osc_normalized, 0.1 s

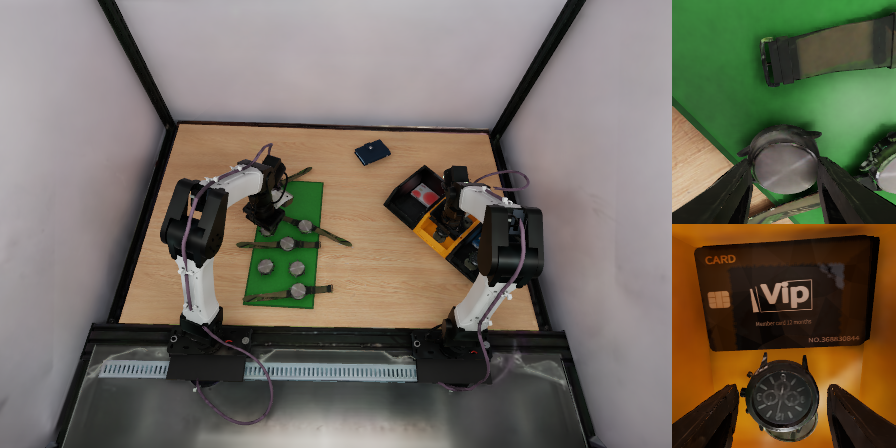R 337 -334 27, 17 -13 -98, -73 -68 -4, 53. L 325 194 28, -3 1 -100, -55 -83 1, 39. Camera -203 19 972, 50 -2 -87, 1 -100 3

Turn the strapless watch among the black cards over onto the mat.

[0.000, 0.000, 0.000, 0.000, 0.000, 0.000, -0.14, -0.007, 0.002, -0.007, 0.004, 0.003, 0.001, 0.30]
